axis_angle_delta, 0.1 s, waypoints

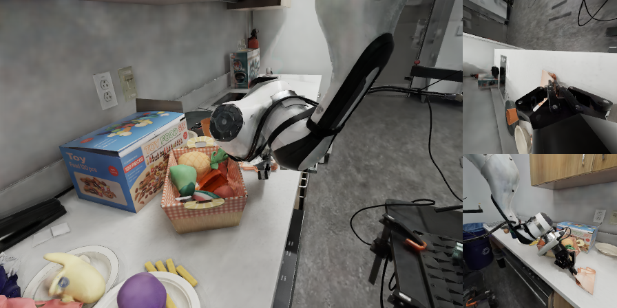R 533 -188 46, -3 -77 -64, -24 62 -74, 9. Camera 363 456 420, 37 -81 -46, -92 -39 -5

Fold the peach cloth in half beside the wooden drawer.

position: 0.0 0.0 0.1; rotation: 1.00 -0.01 0.09 0.5; gripper: 0.0
